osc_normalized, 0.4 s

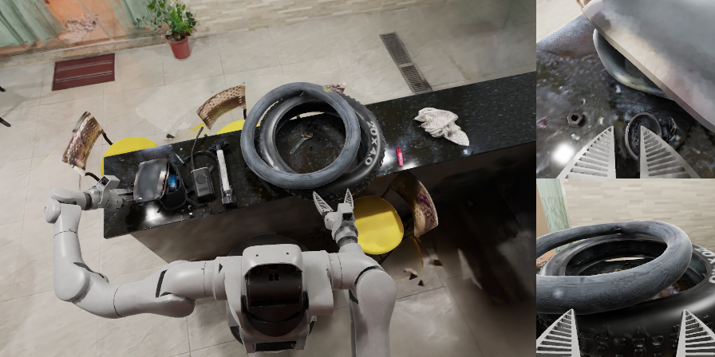R 349 -251 147, 92 2 -39, 2 -100 0, 118. L 442 554 27, 42 -36 -83, -64 -77 1, 28. Camera -130 14 1231, 46 -2 -89, -6 -100 -1

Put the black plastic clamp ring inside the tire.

[0.000, 0.000, 0.000, 0.000, 0.000, 0.000, -0.97, 0.006, -0.010, -0.016, -0.008, -0.012, -0.004, 0.73]
